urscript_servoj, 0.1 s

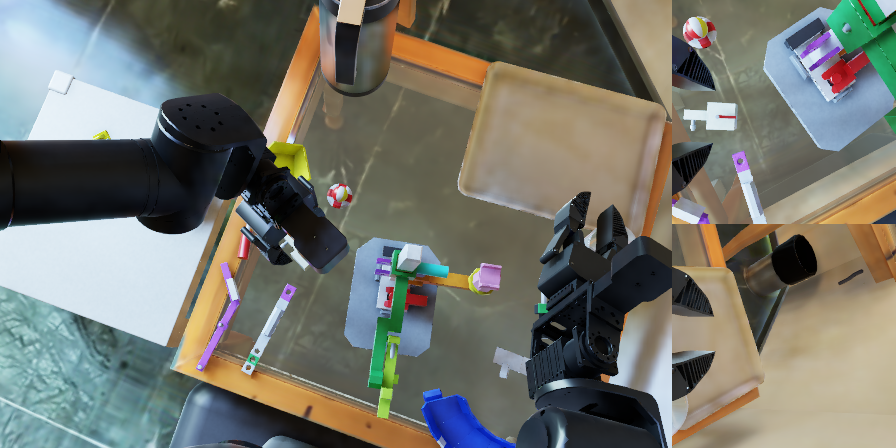R joints 18 -5 6 -104 -22 19 -15, 441 -220 226, 85 -5 -52, -18 -97 -19, 29. L joints -45 35 -94 -77 -10 12 -46, 315 119 86, -13 -22 -97, -88 48 1, 45. Camera 172 16 1086, 18 6 -98, 31 -95 0
servoj([0.3093, -0.0897, 0.1121, -1.8105, -0.3894, 0.3403, -0.2671]) # right
rq_move(177) # right
servoj([-0.7932, 0.6056, -1.6484, -1.3371, -0.1663, 0.2177, -0.8008]) # left
rq_move(135) # left

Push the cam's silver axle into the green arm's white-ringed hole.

servoj([0.2685, -0.0974, 0.1065, -1.7397, -0.2305, 0.4903, -0.1111]) # right
rq_move(132) # left
